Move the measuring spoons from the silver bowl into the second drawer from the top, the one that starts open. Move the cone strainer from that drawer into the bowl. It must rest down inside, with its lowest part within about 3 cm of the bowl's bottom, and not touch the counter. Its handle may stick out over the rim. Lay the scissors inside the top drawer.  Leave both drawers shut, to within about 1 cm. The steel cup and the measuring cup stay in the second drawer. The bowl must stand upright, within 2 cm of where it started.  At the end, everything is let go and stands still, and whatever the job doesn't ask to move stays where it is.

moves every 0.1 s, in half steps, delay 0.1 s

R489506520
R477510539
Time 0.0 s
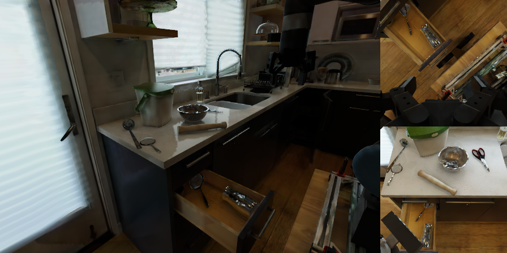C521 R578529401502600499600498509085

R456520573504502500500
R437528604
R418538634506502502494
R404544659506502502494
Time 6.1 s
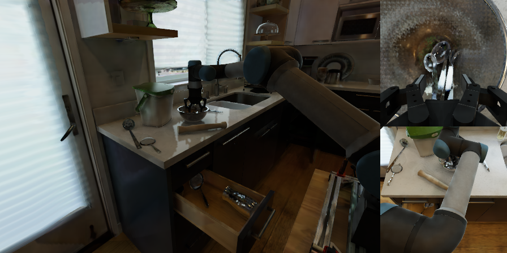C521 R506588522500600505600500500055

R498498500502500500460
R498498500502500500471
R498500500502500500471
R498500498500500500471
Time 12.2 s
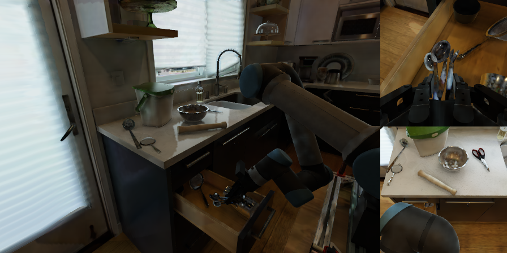C521 R536650407440579516529503596029

R411606530
R421596526
R431584520
R444568516
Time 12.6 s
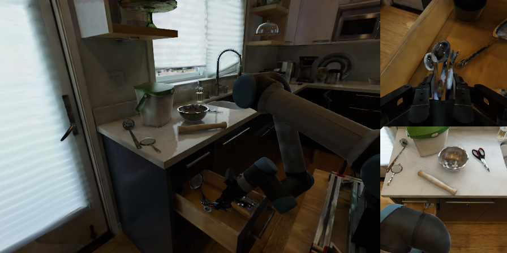C521 R526661411440579516529503596029

R456556511
R470538507
R480526503
R490516498500500500516
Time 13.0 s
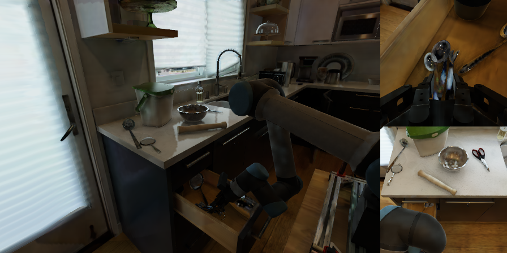C521 R520669413440579516529503596029

R494510496500500500516
R496506496500500500516
R498504496500500500516
R498502496500500498516
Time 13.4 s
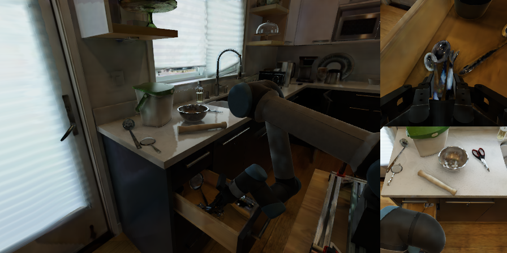C521 R519671414440579516529503596029

hold
hold
hold
hold
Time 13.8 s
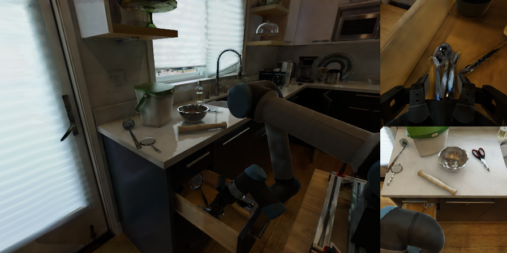C521 R519671413441579516529502596045

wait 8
R512488498
R522474493500502502500
R536456491500518502500
R546440489502536500500
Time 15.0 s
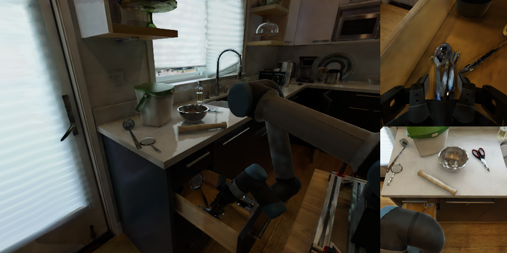C521 R520670413441579516530503595045

R534438507502558500500
R521440525502576500500
R495450552504588500494
R476460571504596500494
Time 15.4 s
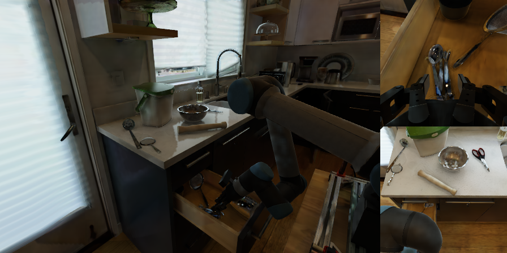C521 R524663413446579528549502587045

R460466585504600500491
R451472593504600502491
R448476589504594502492
R448478583506586502494
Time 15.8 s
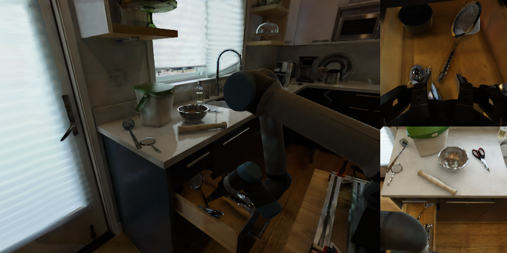C521 R520660423463579548580501561038

R456480569504572500495
R462484557504558500500
R473488539504540500500
R481492525502524500500
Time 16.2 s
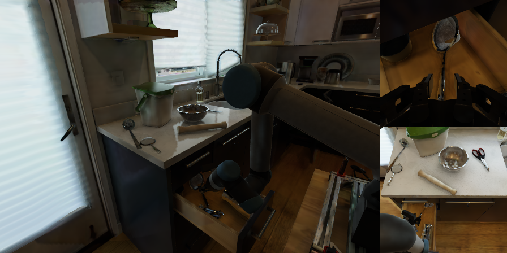C521 R515658432480579558595500533033

R488494512502514500500
R492496506502506500500
R494496502
R496498502
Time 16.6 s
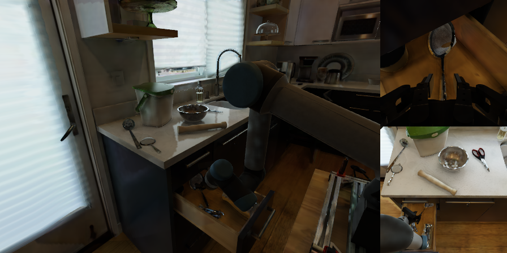C521 R514657434485578560597500525032

R496498500
hold
hold
hold
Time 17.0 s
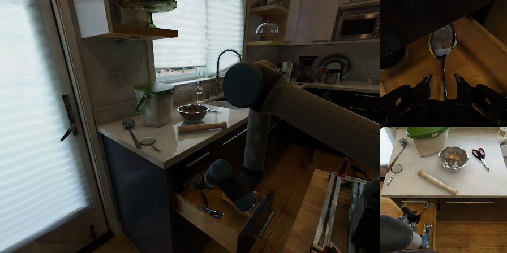C521 R513657434485578561597499525032

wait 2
R498518512
R493534526
R489560544
R486580560
R486584562
R488582560
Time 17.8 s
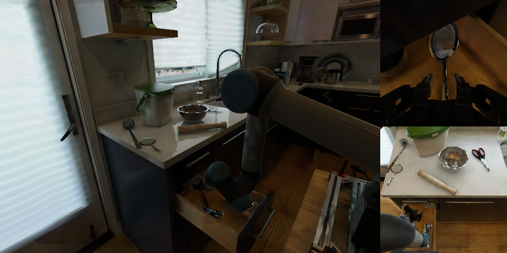C521 R512662439484578561597500525032

R491572552
R495562544
R499546530
R503532520
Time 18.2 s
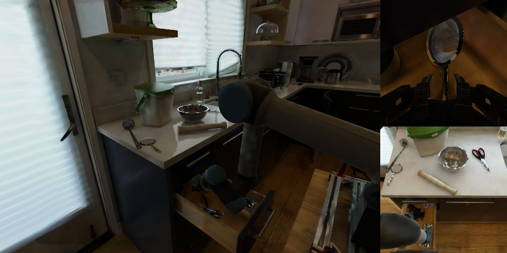C521 R510670445484577561597500525032

R504522510
R506514506
R506510502
R504506500
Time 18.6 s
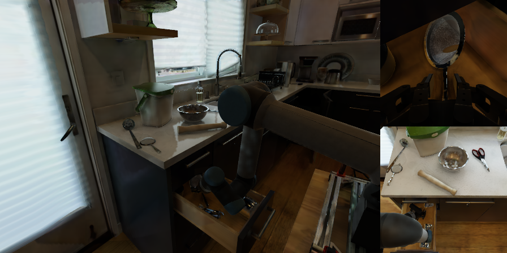C521 R509673447485578561597500525032

hold
hold
hold
hold
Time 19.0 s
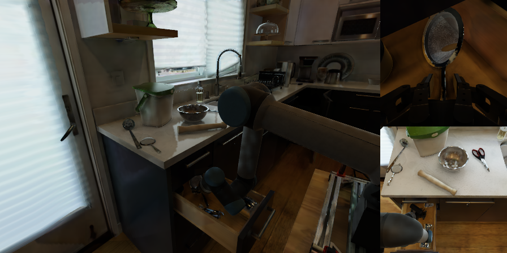C521 R510674447485578561597499525032

hold
hold
R500496500
R498496500
R498496500
R498496500
R498496500
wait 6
R500502500500500502468
R500502500500500502468
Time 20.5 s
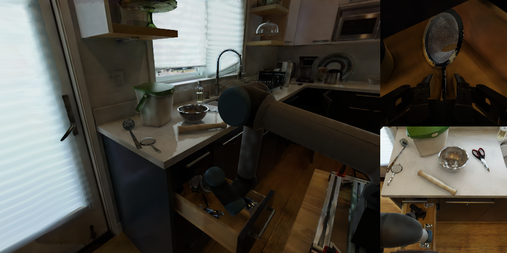C521 R510673447485578561597500525032

R500502500500500500468
hold
R502504500500500500478
R502504500500500500493
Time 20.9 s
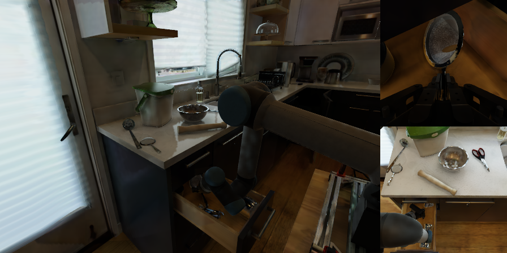C521 R510673447484578561597500525007

R502504500500500500494
R502504500500500500494
hold
hold
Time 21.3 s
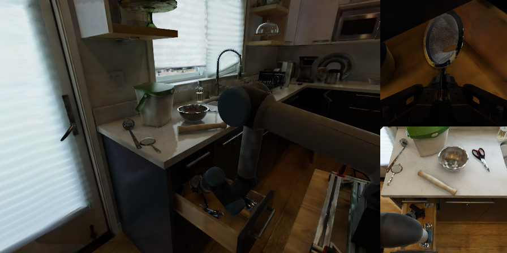C521 R510673447484577561597500525006

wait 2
R510486502
R516468504
R543458479
R567450454
R590446427
R606446409
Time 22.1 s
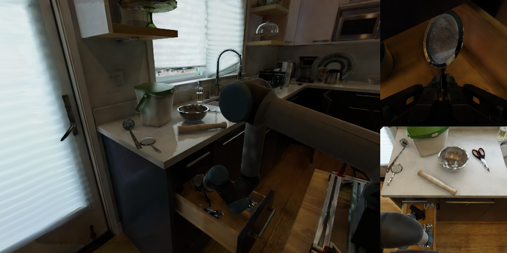C521 R513670446484578561597500525006

R613436401
R617428397500500500494
R606392411496500500494
R592360427494500498494
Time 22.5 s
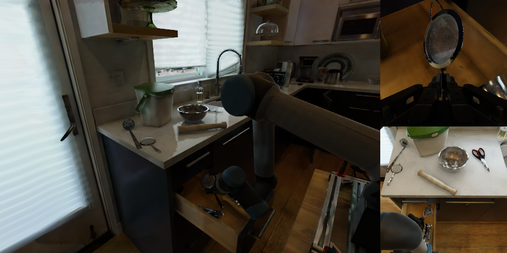C521 R528663433485578561597500525006

R575326448490500498494
R561304462490500498494
R553292471488500498494
R549288475488500496494
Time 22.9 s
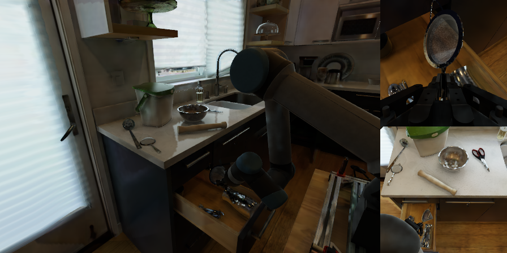C521 R537644425485580558597500525006

R549286477488500496494
R549284479486500496494
R547284481486500496494
R547284481486502496494
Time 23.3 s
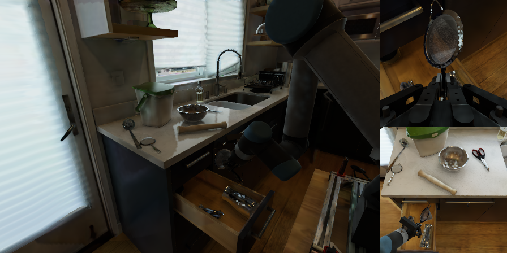C521 R542622423486583554597500525006

R538284495484502496494
R530284507482502497494
R509294540480502497494
R490304568476500495494
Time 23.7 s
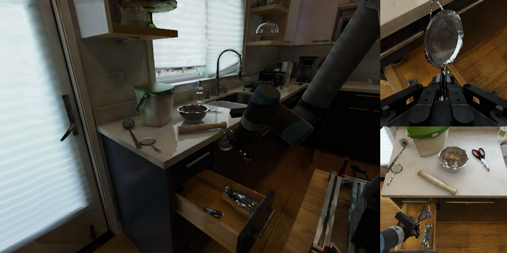C521 R546593422488587548597500524006

R463334605474500495494
R444358634474500495494
R424392656474502495494
R413418670474502495494
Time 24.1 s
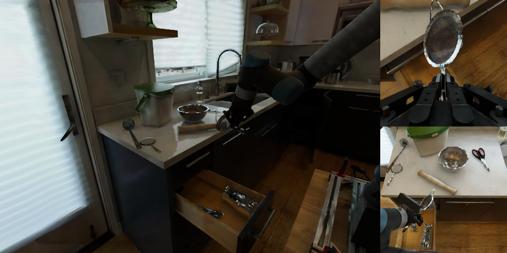C521 R544575431490591539597500524006

R405438681474502493494
R401452685474502493494
R399460687474502493494
R397466687474502495494
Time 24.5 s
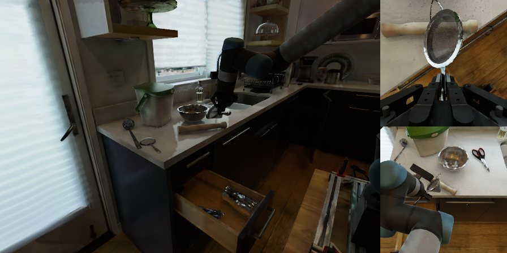C521 R531565455493596528597500523006

R397468689474502495494
R397470689474500495494
R407478693476500495494
R415486696478500495494
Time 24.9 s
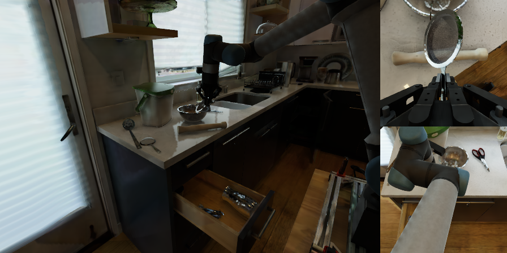C521 R518561477496598517597500523006

R437498688484500496494
R455510679490500498494
R472516651494500498494
R484518627
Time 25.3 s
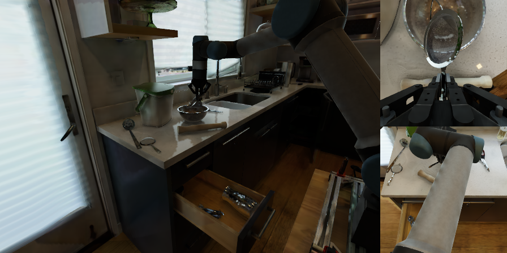C521 R510560498497599510597500523006

R492514586
R498508554
R501504530
R502502514
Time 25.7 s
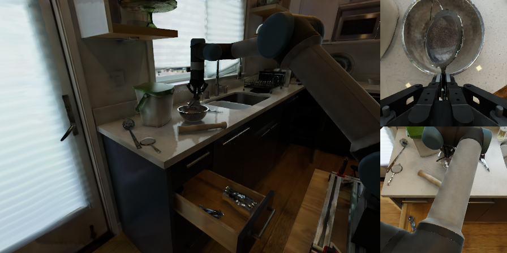C521 R508562512498600509597500523006

R502500508
R502500504
hold
hold
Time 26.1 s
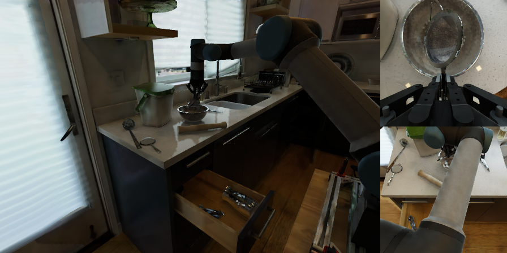C521 R508562513498600509597500523006

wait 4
R498522500
R498542498502496500494
R498572498
R498598498502494500494
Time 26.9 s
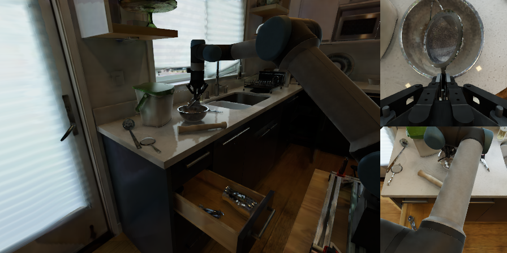C521 R508563514498600509597500523006

R498600498
R498596498
R498582498
R498568498
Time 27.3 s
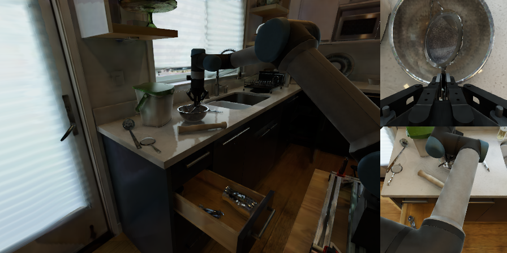C521 R508575514497599510597500525006

R498548498
R498532498
R498520498500500500520
R498512496500500500520
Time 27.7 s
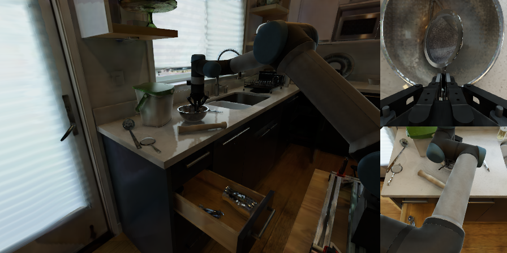C521 R508581514497599510597500525006

R498506496500500500520
R498502498500500500520
R498500498500500500514
hold
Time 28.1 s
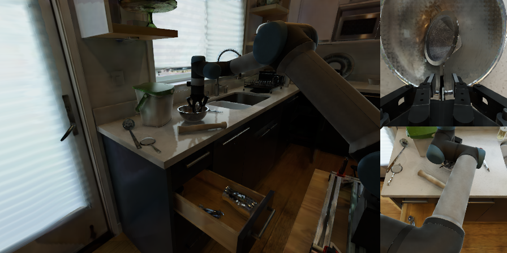C521 R508582514497599510597500525026

hold
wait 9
R500476500
R500456500
R500420500
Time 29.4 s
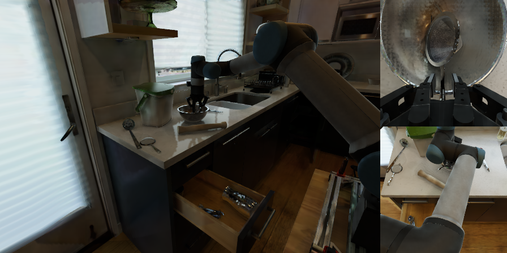C521 R508582513497600510597500525026

R500386500
R521372467500506500500
R540368435500512502500
R567402390500520504495
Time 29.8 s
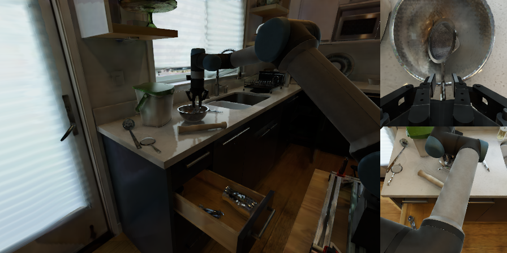C521 R508571512498600509597500524026

R588438356498528504495
R603470333498532506492
R613492321498536506490
R617504315498536506492
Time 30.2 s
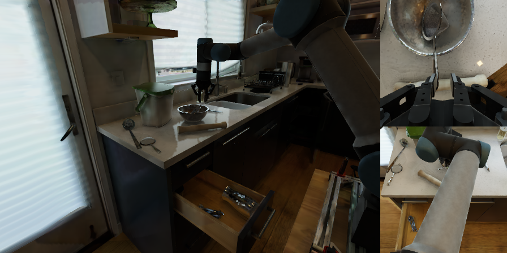C521 R517562497497600509599501515022

R619510313498538508494
R617520311498538508493
R615528311498538508495
R611542311498538508494
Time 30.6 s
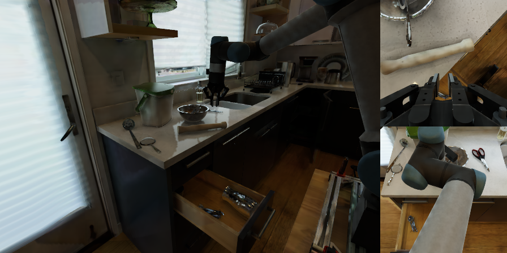C521 R531563475496600509600504499015

R607554311498540508494
R599572315498540508494
R593584317498540508495
R585602324498540506500
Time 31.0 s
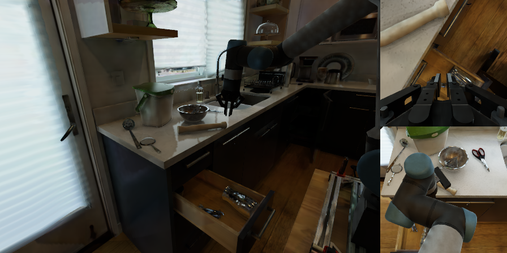C521 R542568455495599508599507485010

R579614328498540506500
R571626334498538506500
R565634336498538508500
R562640338498538508500
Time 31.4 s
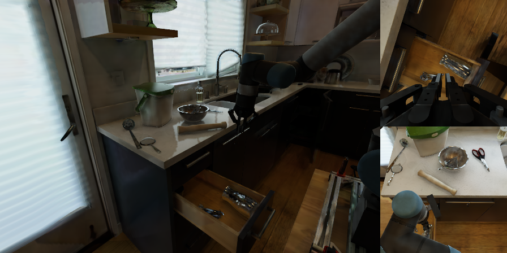C521 R553583432493599509594509467007

R558644340498538508500
R558646340498538508495
R556648340496538508495
R556648342496536506494
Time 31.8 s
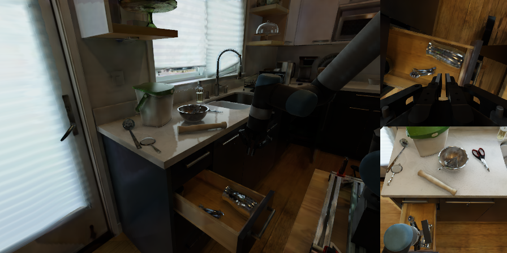C521 R560600413492599509587512453007

R556648344496536506493
R552652357496532506500
R546656369498530506500
R535658399498522504500
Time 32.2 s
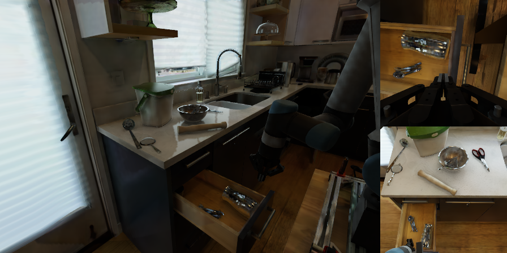C521 R566619395491599509579513440002

R526660427498516504500
R517646454498510502499
R511634472
R507614482
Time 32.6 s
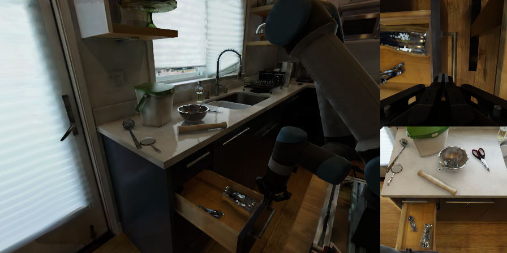C521 R569638386490599509574514434001

R504598490
R502568494
R502544496
R500524496
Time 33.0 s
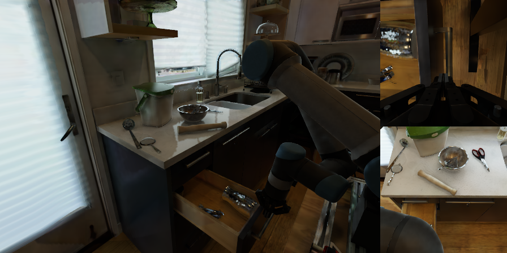C521 R570650384490599509573514433001

R500512498
R500504498
hold
hold
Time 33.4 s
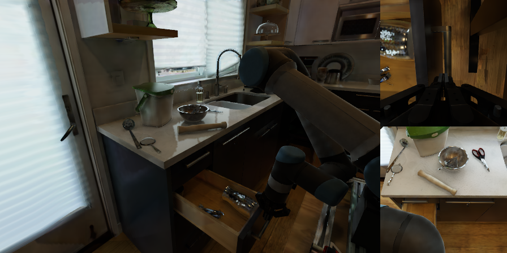C521 R570652384490599509573514433001

hold
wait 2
R492500508
R482500514
R469500529504500504499
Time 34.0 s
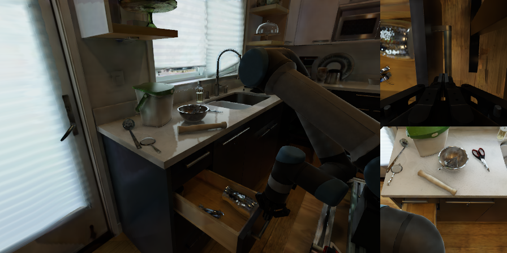C521 R570652384490599509573514433001

R455498541508500508499
R436498560514500516499
R418498574521500519499
R399498593525500527499
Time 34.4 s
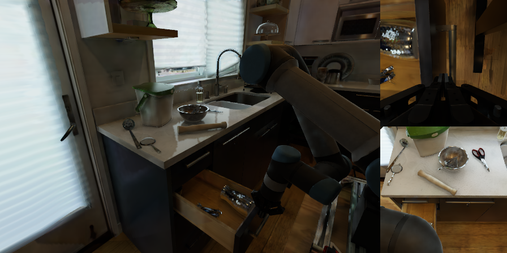C521 R566652387488599511573516433001

R383498607529500531499
R373498616531500533499
R367498622533500535499
R365496624533500537499
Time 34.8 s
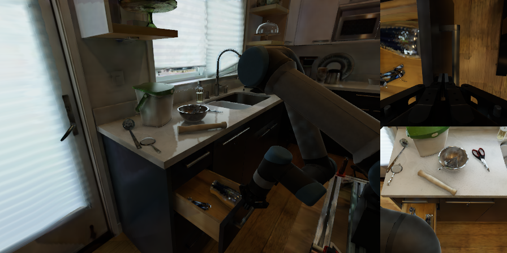C521 R553653400476594522570533436001

R363496624535500537499
R363496624535500537499
R363496624535500537499
R363496624535500537499
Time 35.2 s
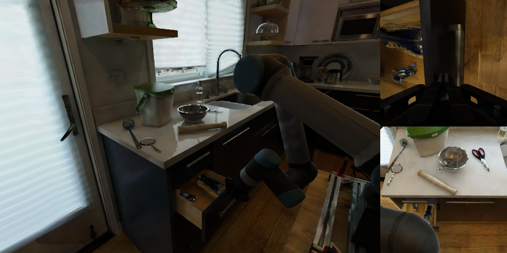C521 R537653415462586535563551442001

R363496624535500537499
R369496620533500537499
R375496614531500535499
R395496595527500529499
